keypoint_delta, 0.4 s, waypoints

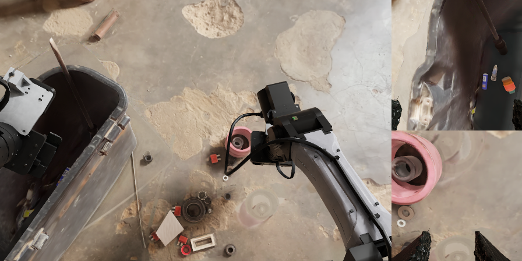R 163 783 201, -2 100 8, 100 3 -6, 39. L -287 540 182, -18 85 49, 85 39 -36, 93. Camera 877, 0 95 32, 100 0 0

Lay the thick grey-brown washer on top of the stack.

R431530487500502478509498483 L500500500504501498496498502
